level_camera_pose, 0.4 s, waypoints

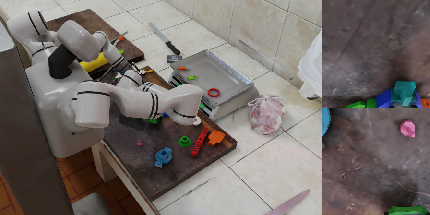R -33 938 943, 21 88 42, -90 0 43, 50. L -32 935 1046, 65 71 -28, 39 0 92, 28. Camera 1010, 0 68 73, 100 0 0
R492734486521588542410500543050 L492734512565571472539500592028

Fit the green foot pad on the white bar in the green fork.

R491738485520589542410500544047 L492734512565571472539500592014
